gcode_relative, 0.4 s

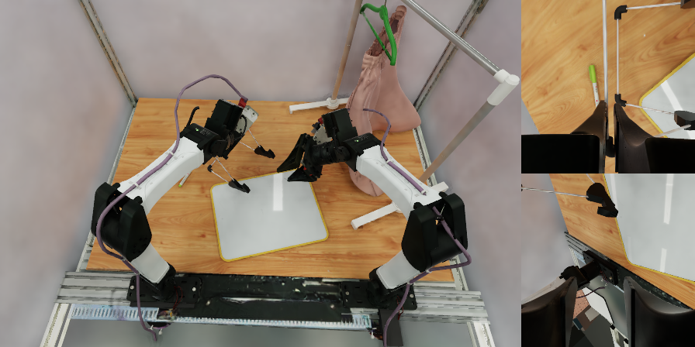R 288 -40 214, 20 74 -64, -13 -63 -77, 39. L 385 154 210, 70 -4 -71, -48 -77 -43, 4. Camera -184 13 963, 53 2 -85, 3 -100 -1

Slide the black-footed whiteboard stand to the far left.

T1 G91 G1 X1.2 Y-2.7 Z-9.3 A1.5 B-4.6 C5.5 S39.5
T2 G91 G1 X37.9 Y26.6 Z-1.2 A-0.1 B0.0 C3.3 S0.0
